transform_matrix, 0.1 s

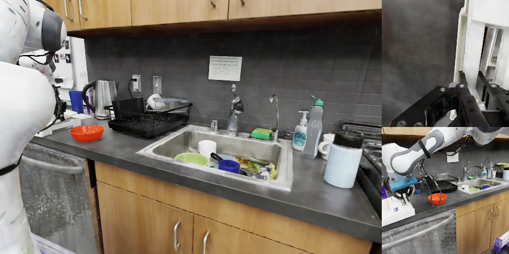R 563 529 60, 20 -9 -98, -5 99 -11, 18. Camera -151 -413 320, 91 32 -27, 34 -94 3
matrix: -0.979 -0.046 0.201 0.563 -0.066 0.993 -0.095 0.529 -0.195 -0.106 -0.975 0.060; gripper: 0.018

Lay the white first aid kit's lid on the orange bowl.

matrix: -0.978 -0.044 0.205 0.564 -0.066 0.993 -0.101 0.531 -0.199 -0.112 -0.974 0.064; gripper: 0.000
